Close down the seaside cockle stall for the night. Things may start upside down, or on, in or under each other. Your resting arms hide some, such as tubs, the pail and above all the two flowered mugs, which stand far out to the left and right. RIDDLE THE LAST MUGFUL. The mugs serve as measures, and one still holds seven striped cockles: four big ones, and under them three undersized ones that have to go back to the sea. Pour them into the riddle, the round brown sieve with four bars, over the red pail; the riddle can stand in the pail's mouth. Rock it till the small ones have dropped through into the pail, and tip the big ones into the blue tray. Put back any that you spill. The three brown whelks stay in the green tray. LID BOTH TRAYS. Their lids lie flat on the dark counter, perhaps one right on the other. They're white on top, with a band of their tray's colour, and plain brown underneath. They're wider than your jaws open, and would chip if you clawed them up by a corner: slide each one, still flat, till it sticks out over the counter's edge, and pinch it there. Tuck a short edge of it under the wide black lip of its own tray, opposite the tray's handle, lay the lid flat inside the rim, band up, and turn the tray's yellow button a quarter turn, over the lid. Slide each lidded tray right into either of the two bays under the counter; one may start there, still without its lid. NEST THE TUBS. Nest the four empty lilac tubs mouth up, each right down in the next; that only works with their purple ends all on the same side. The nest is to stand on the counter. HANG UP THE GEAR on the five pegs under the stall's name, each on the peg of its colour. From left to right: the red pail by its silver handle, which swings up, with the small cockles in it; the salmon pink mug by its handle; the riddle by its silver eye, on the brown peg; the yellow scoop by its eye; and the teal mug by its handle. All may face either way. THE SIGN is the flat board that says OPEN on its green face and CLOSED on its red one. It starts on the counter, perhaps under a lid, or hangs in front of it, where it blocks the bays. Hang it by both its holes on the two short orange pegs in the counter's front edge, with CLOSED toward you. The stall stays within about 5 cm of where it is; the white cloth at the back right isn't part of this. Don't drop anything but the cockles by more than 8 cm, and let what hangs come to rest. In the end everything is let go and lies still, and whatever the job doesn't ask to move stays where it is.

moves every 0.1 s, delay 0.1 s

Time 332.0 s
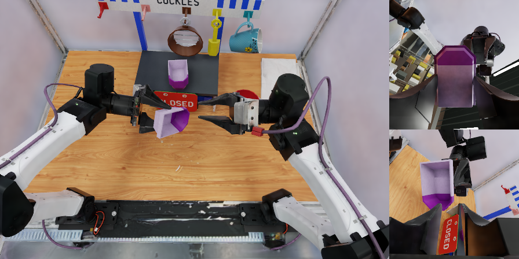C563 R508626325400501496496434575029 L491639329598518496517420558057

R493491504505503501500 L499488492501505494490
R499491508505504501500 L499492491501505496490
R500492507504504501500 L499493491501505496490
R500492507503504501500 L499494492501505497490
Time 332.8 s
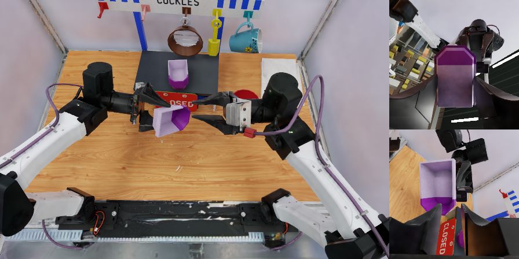C563 R505625326400501496497432573029 L491636327599513492515419556057

hold
hold
hold
hold
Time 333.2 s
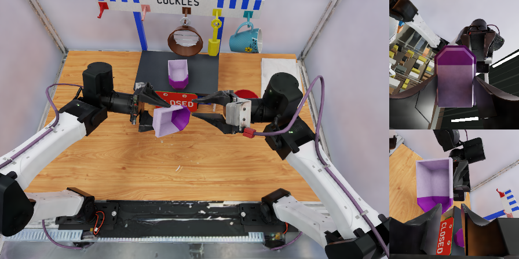C563 R505624326400500498498431572029 L491635327599512491515419556057

hold
hold
hold
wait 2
R491500500
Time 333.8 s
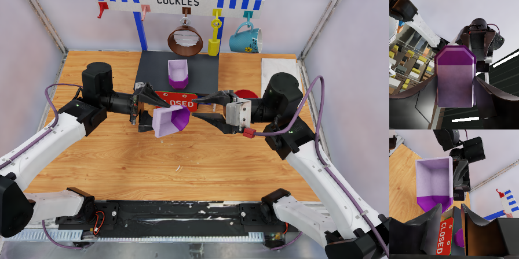C563 R505624326400500498498431572029 L491635327599512491515419556057

R483499502501501500500
R483499503
R484500506
R487501508500503500500
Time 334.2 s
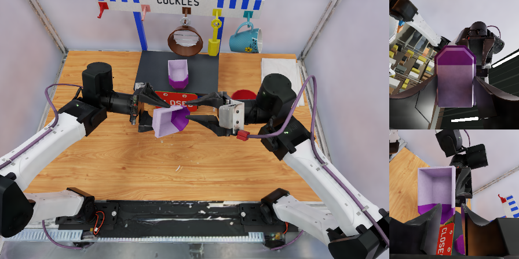C563 R501624324400500495496430571029 L491635327599513491515419556057

R487500506
R487500504
R491500505
R492499504500501500490
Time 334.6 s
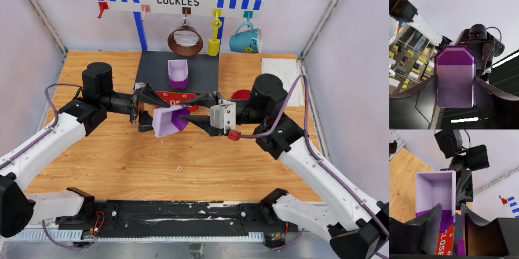C563 R497624324400500496496430572029 L491635327599513492515419556057

R492499504500501500490
R491500504500500500493
R491501503
R494500504
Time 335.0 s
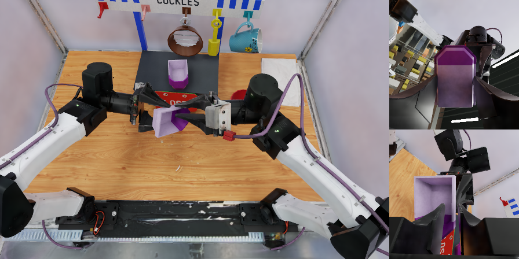C563 R495624324400501495496430572020 L491635327599513492515419556057

R497499504
R499498504
R499499504
R499499504
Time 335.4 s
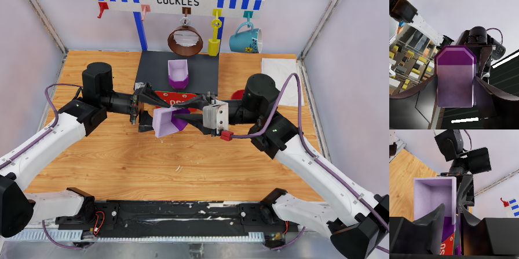C563 R494624324400501495496430572020 L491635327599513492515419556057

R499499504
R499500503
R499500502
hold
hold
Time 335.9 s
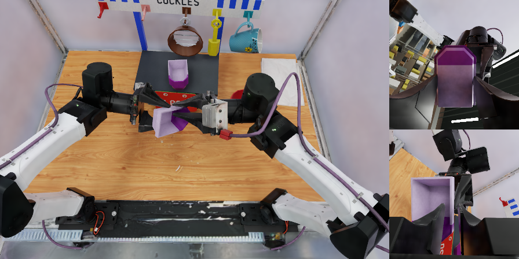C563 R494624325400500496497430571020 L491635327599513492515419556057

hold
hold
R500500500500500500480
R500500500500500500480
R500500500500500500488
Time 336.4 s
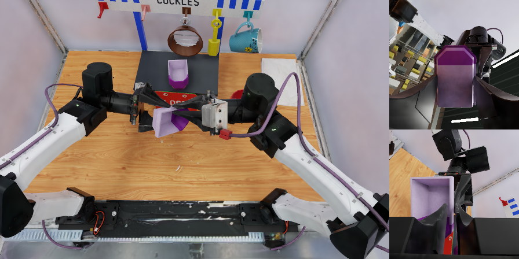C563 R494624325400500496497430571009 L491635327599513492515419556057

R500500500500500500494
R500500500500500500494
R500500500500500500494
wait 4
L500500500500500500529
L500500500500500500529
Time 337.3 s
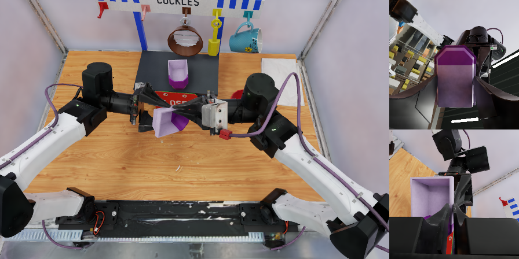C563 R494624325400500496497430571006 L491635327599513492515419556058

L500500500500500500525
hold
hold
hold
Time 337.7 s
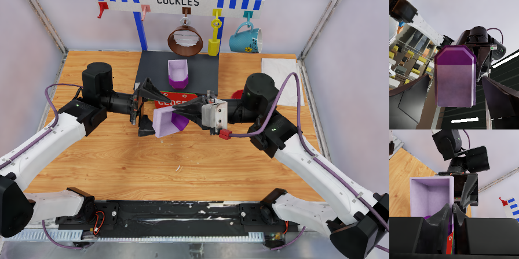C563 R494624325400500496497430571006 L491635327599513492515419556084

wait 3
L485504495497502501500
L469507490494505503500
L453508492497502505500
L443505494501498506500
L440511504513494513500
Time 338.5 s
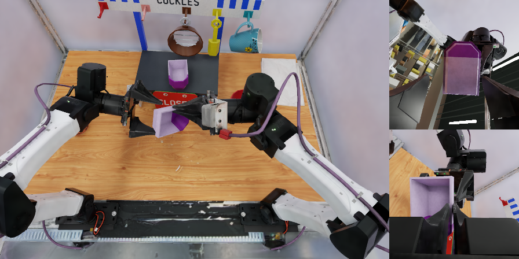C563 R494624325400500496497430571006 L483638328598517493518420557084

L438525512519491521500
L435535520523490529500
L432541523525490535500
R503503514492509501495 L434541520522495538500
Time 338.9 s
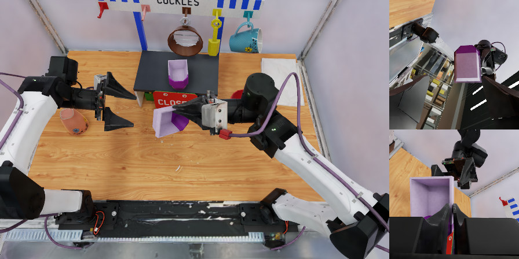C563 R494624325400500496497430571006 L464643336593534512526414544084

R505505529485518502495 L435540521519498539500
R508511544477527503495 L433540523515502541500
R510517553471532503495 L431539524512504542500
R511524557467535503495 L430538523509507543500
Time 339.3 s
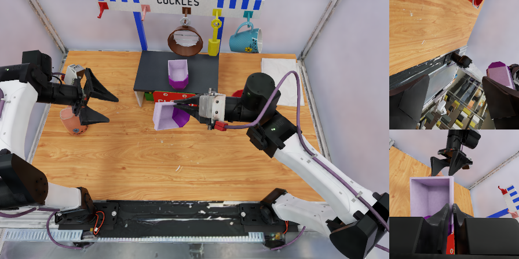C563 R494625331400500509507438578006 L444653344574562527555422530084

R512528558465536503495 L428537522506509543500
R513526557465537503495 L428535520502513543500
R514523555465537504495 L427534520498515542500
R515521553466537504495 L427532519493518541500
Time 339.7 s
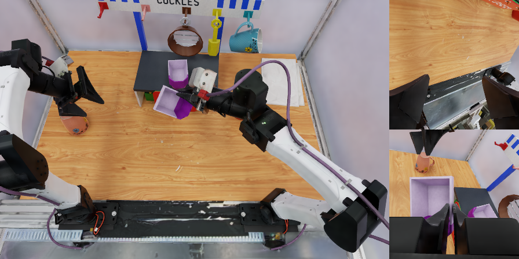C563 R495633347408508539534464587006 L425663352547584527583447518084

R517523551466537503495 L427531517490521540500
R517526550465537503495 L428530516486523538500
R518528548465537502495 L430528514483525535500
R519530545465537502495 L441528512480522528500
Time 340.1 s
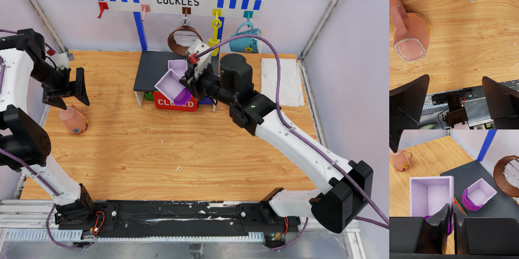C563 R497638362425522562562491578006 L406673360518597515598481503084

R520531542464536501495 L451529510479520522500
R522532539464537501495 L470529503480513513500
R524532538463537500495 L485527497483507507500
R525531537464537500495 L494515493488503503500
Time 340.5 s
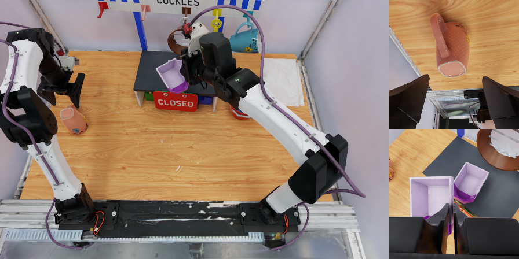C563 R498643376446543572583512555006 L393683366501600497599499488084

R524530536465537500495 L497504493492501502500
R518528537472532501495 L498498494495501502500
R513527537478527502495 L498497494496500502500
R511529526486518501495 L499499494496500501500
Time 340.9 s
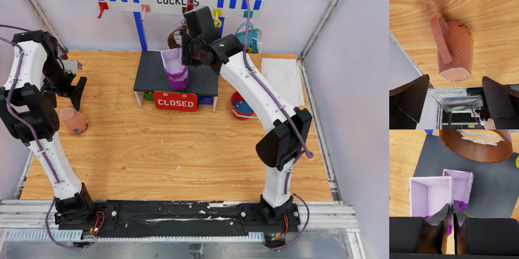C563 R498648392467562571594524523006 L392686366500600492599499486084

R509528518492511500495 L499499494496500501500
R511521506495506499495 L499499495496500501500
R510510503498504500495 L499500497497500501500
R509508503498504500495 L500500498
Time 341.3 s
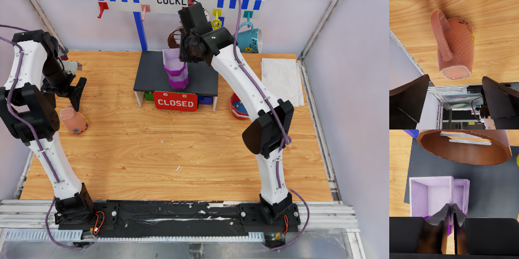C563 R498654397473567569596526512005 L392686365499599490599500486084

R509506504499504500495
R508503504500503500495
R509503504500503500495
R508502504500503500495
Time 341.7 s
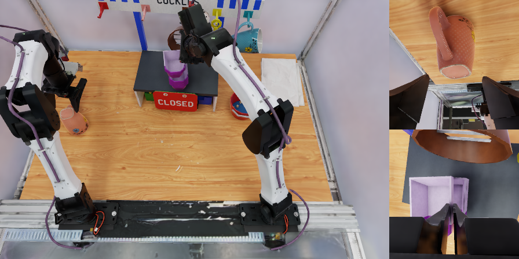C563 R499656397473568568596526511005 L392686364498599488599500486084

R506499503
R502495502
R499495500
R499495499
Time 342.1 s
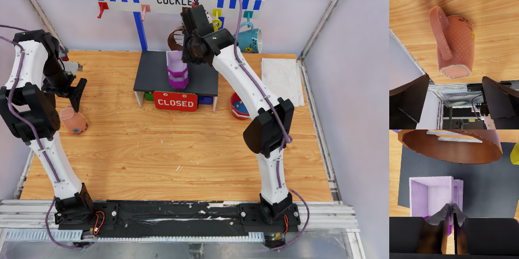C563 R501657398476569568596526509005 L392686364498599488599500486084

R499496499
R499496498
R499497498
R499497498
R499497498
R499497499
R500497499
R500497499
R500497499
R500497499
R501498499
